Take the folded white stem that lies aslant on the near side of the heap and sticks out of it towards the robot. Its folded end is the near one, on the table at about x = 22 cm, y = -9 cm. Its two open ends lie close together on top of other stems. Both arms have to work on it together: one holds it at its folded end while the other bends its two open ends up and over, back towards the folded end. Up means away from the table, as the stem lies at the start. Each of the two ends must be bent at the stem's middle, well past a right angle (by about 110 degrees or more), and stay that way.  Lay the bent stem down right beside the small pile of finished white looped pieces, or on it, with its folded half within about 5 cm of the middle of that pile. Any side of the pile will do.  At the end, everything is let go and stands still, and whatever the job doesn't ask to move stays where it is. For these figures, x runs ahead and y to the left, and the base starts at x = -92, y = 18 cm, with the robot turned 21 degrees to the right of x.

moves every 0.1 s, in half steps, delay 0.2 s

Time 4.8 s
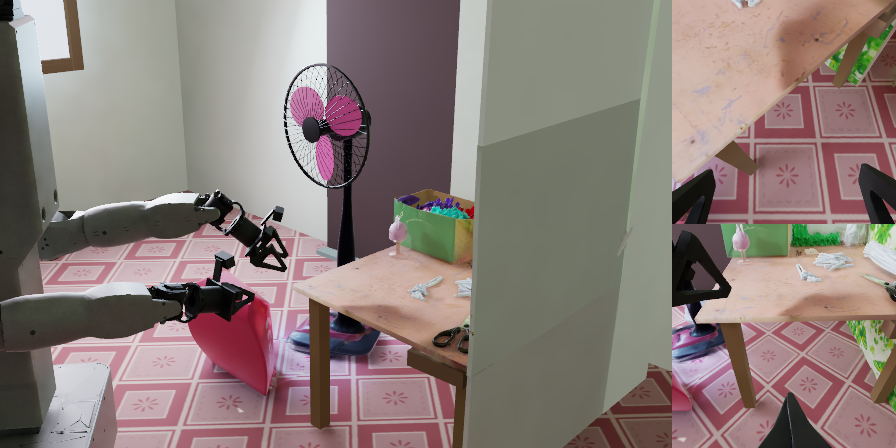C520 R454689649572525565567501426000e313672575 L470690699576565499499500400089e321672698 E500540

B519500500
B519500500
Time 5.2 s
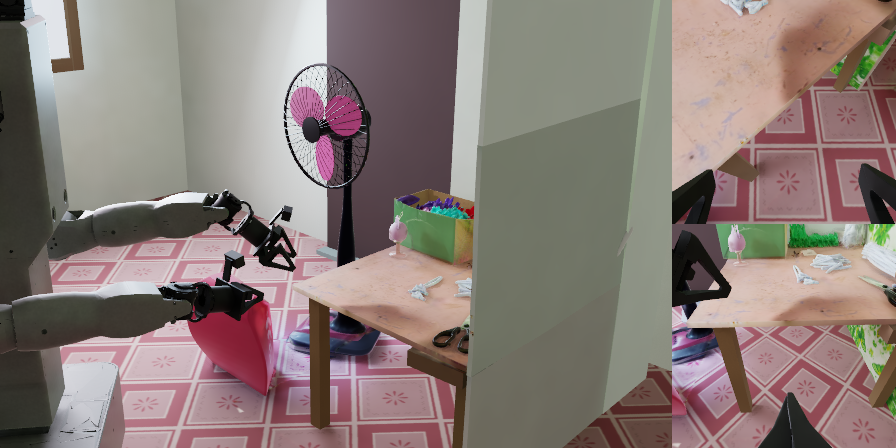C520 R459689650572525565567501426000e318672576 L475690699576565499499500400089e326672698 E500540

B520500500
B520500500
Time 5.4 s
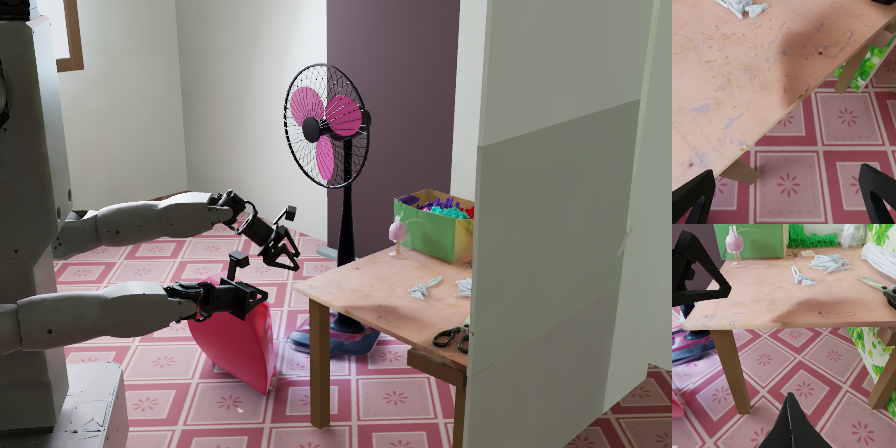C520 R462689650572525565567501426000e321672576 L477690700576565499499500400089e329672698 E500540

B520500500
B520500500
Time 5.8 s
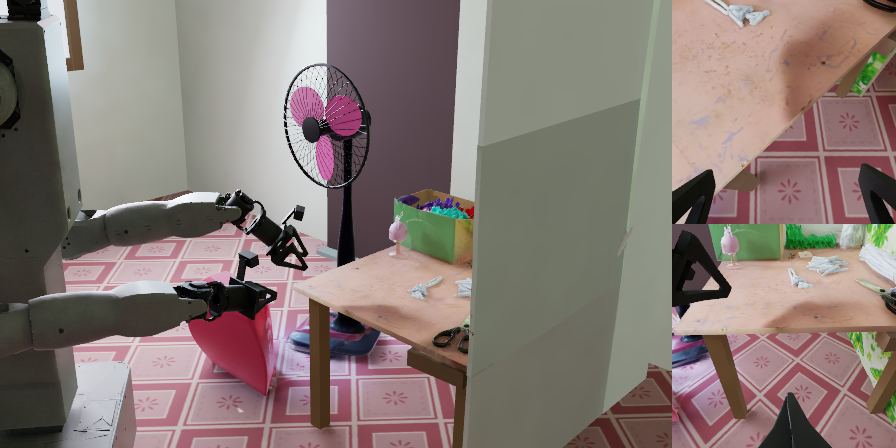C520 R467689650572525565567501426000e326672577 L482690700576565499499500400089e334672699 E500540

B519500500
B519500500
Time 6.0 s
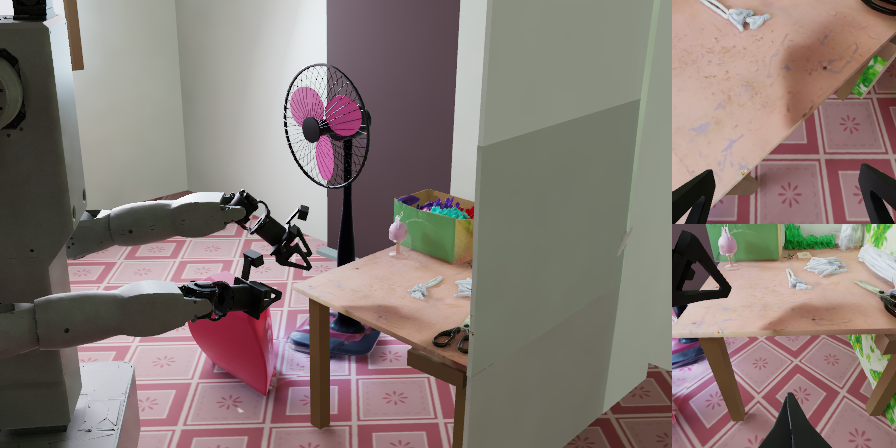C520 R469689651572525565567501426000e328672577 L485690701576565499499500400089e336672699 E500540

B519500500
B520500500
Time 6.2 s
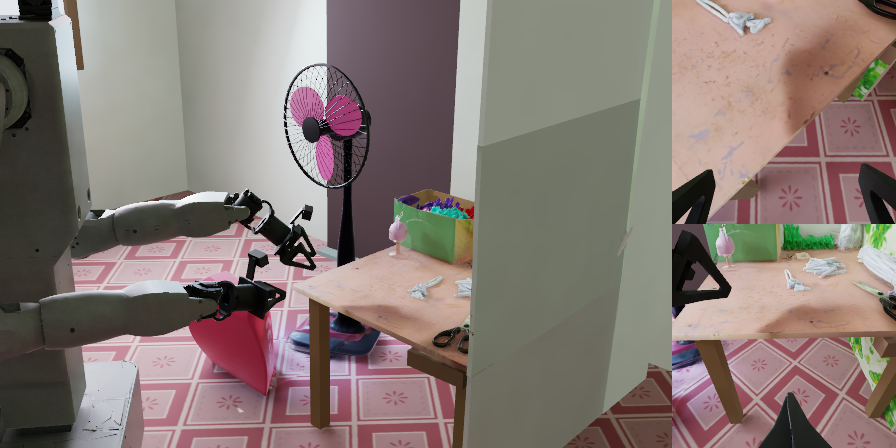C520 R472689651572525565567501426000e331672578 L487690701576565499499500400089e339672700 E500540

B520500500
B520500500
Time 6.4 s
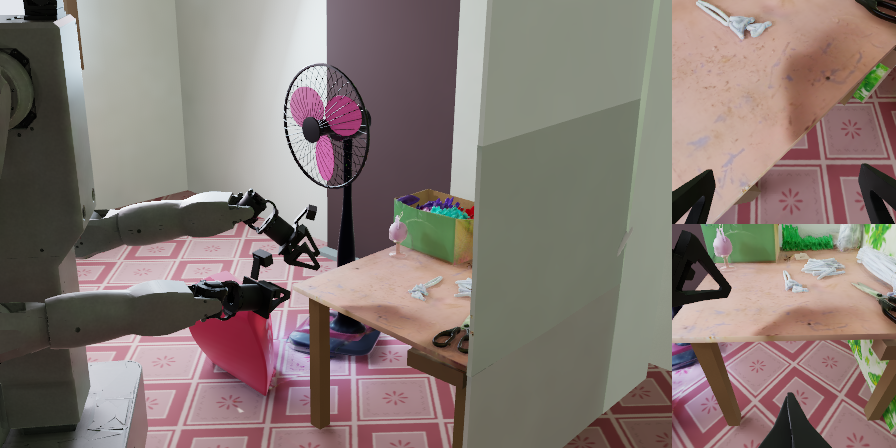C520 R474689651572525565567501426000e333672578 L490690701576565499499500400089e341672700 E500540

B520500500
B520500500
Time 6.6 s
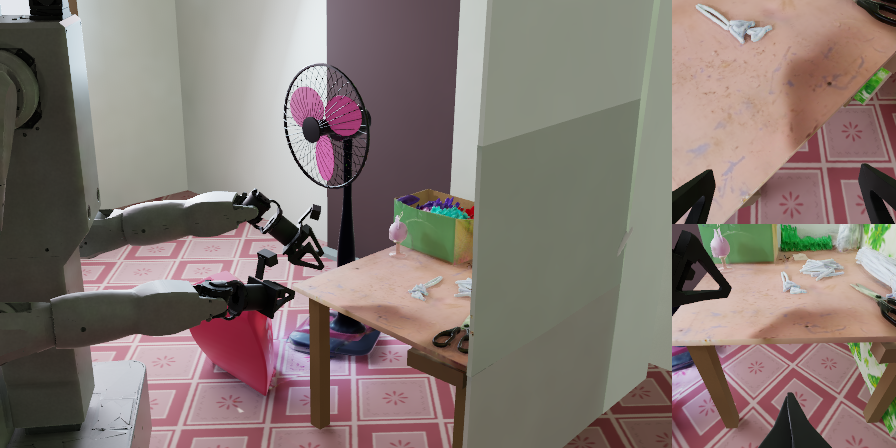C520 R477689652572525565567501426000e336672578 L492690702576565499499500400089e344672700 E500540

B519500500
B519500500
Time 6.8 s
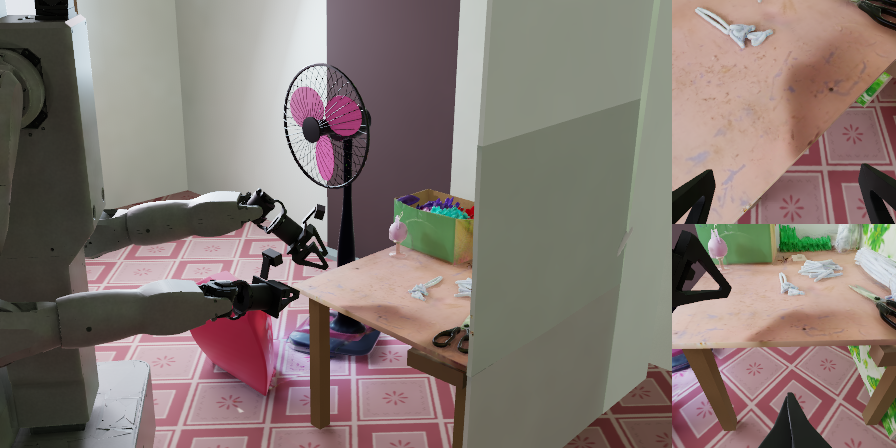C520 R479689652572525565567501426000e338672578 L495690702576565499499500400089e346672701 E500540

B519500500
B520500500
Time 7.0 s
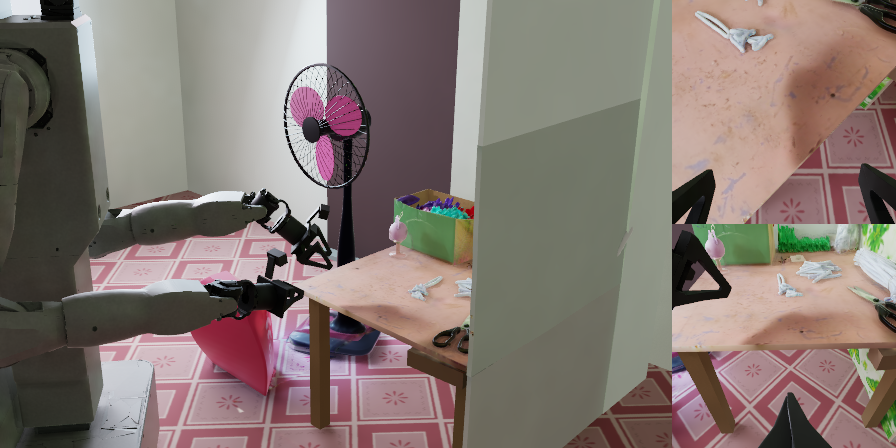C520 R482689652572525565567501426000e341672579 L497690702576565499499500400089e349672701 E500540

B520500500
B520500500
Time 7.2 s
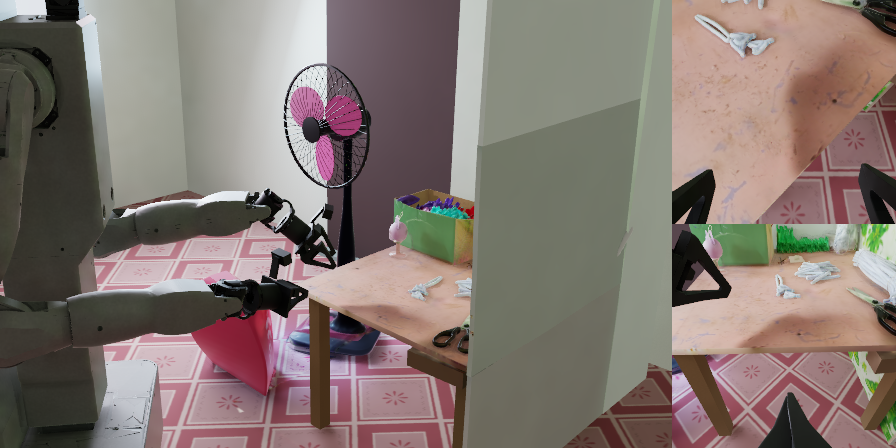C520 R484689653572525565567501426000e343672579 L500690703576565499499500400089e351672701 E500540

B520500500
B519500500
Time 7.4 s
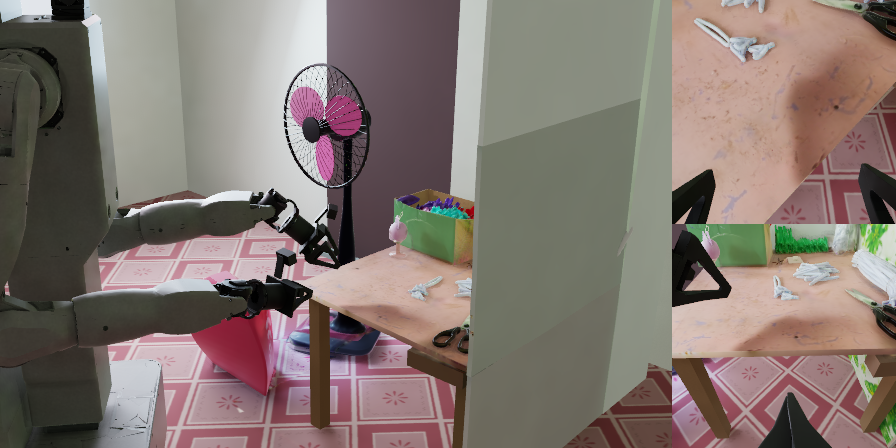C520 R487689653572525565567501426000e346672579 L502690703576565499499500400089e354672702 E500540

B519500500
B519500500
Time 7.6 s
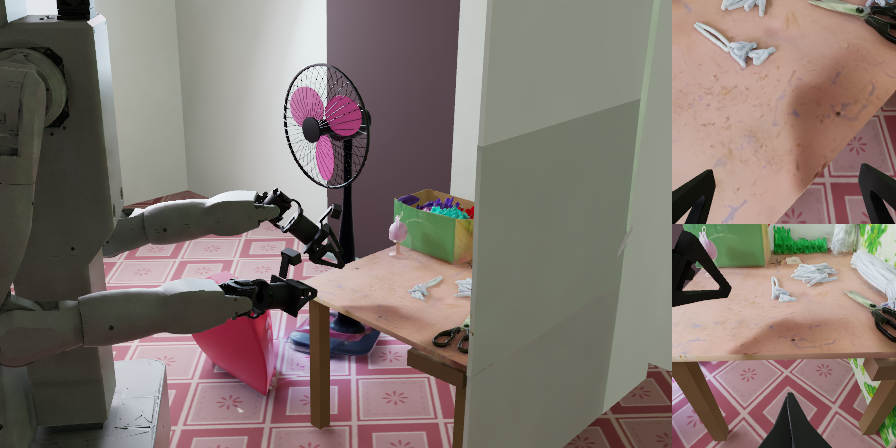C520 R489689653572525565567501426000e348672580 L505690703576565499499500400089e357672702 E500540

B520500500
B520500500
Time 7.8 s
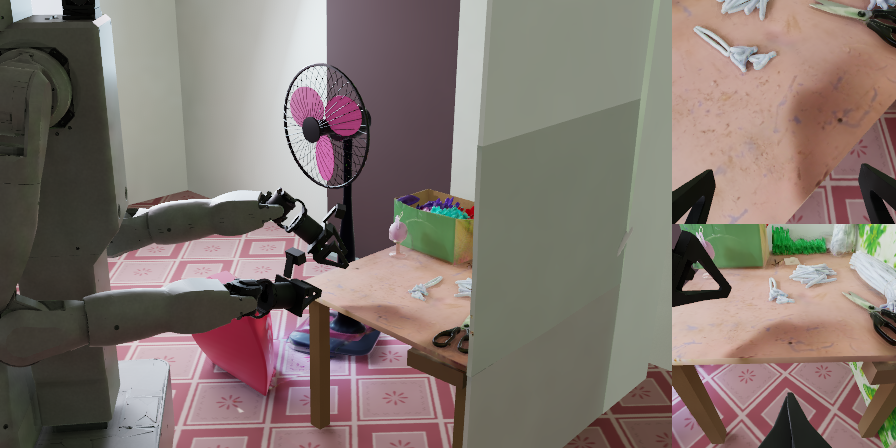C520 R492689654572525565567501426000e351672580 L507690703576565499499500400089e359672702 E500540

B520500500
B520500500
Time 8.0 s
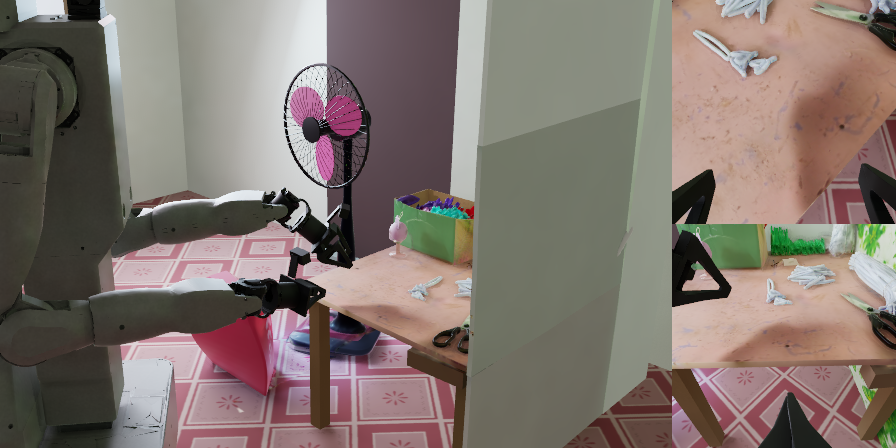C520 R494689654572525565567501426000e353672580 L510690704576565499499500400089e362672702 E500540

B520500500
B519500500
